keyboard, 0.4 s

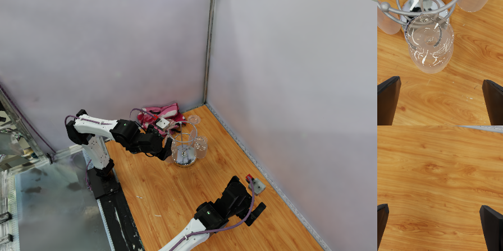R 221 872 367, 71 49 51, 60 -3 -80, 93. L -109 870 615, 56 58 59, 75 -5 -66, 80. Camera 1174, 0 76 65, 100 0 0

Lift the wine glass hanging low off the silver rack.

L> r1
